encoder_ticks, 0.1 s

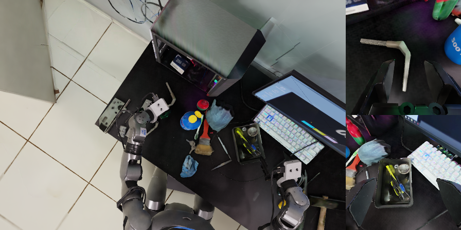R joints -16 -55 -34 -18 31 73 46, 292 -281 175, 72 31 -62, 35 -93 -6, 82. L joints -53 33 -11 36 0 32 -51, 403 136 46, 50 -54 -68, -72 -69 1, 41. Camera 312 91 1022, 6 1 -100, 20 -98 0
1869,1422,1662,1845,2405,2880,2574,82,1445,2429,1925,2463,2053,2410,1471,41

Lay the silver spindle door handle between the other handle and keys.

1869,1422,1662,1845,2405,2880,2574,82,1437,2420,1924,2500,2057,2383,1478,41
